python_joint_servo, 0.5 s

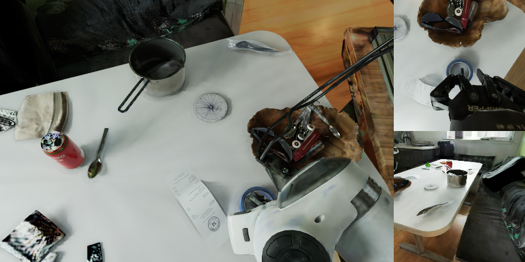R joints 48 49 -6 -81 -3 108 -13, 469 403 65, -21 -34 -92, -84 55 -2, 44. Camera 640 525 680, 4 -46 -89, -100 -8 -1
arm.servo_j([0.831, 0.848, -0.107, -1.408, -0.046, 1.892, -0.226])
arm.gripper.move(0.044)

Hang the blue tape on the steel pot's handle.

arm.servo_j([0.830, 0.880, -0.099, -1.370, -0.031, 1.876, -0.225])
arm.gripper.move(0.043)
